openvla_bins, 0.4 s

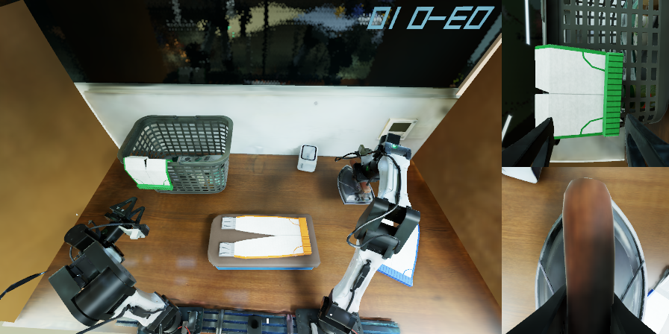R 431 42 856, -1 31 95, 100 -2 2, 29. L -406 135 762, 40 -68 61, 2 67 74, 58. Camera 862, -2 -65 -76

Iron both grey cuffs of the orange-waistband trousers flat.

97 128 96 124 108 106 0 128 128 128 128 128 128 140
